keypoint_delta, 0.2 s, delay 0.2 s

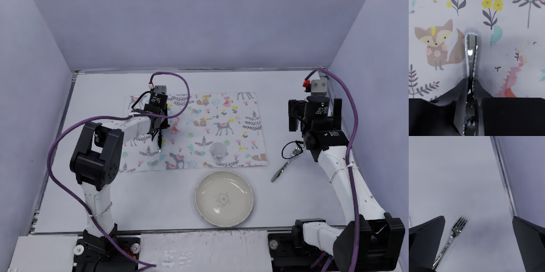R 356 741 516, 35 50 79, 93 -31 -21, 90. L -166 926 627, -2 75 66, 100 0 3, 10. Camera 949, 1 85 52, 100 -1 0

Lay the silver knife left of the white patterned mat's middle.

R500500500 L491499502483491510504491509
